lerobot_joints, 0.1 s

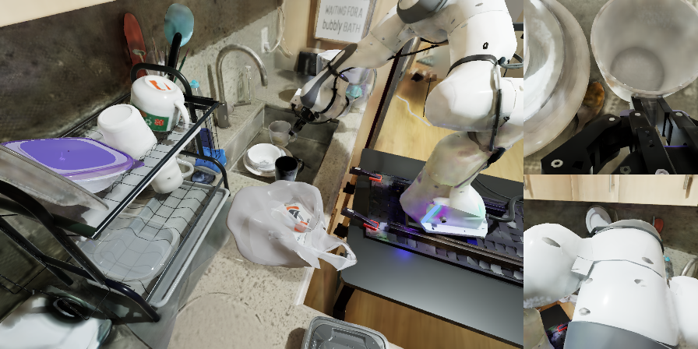R joints -75 58 33 -116 13 187 108, 506 -398 89, 51 -1 -86, -2 -100 -1, 17. Camera 291 636 797, 25 -68 -69, -94 -34 0
{"j1.pos": -74.6, "j2.pos": 58.3, "j3.pos": 33.0, "j4.pos": -116.1, "j5.pos": 12.8, "j6.pos": 187.4, "j7.pos": 107.8, "grip.pos": 19}

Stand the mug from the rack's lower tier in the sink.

{"j1.pos": -80.1, "j2.pos": 64.7, "j3.pos": 37.0, "j4.pos": -115.2, "j5.pos": 9.5, "j6.pos": 191.5, "j7.pos": 104.8, "grip.pos": 0}
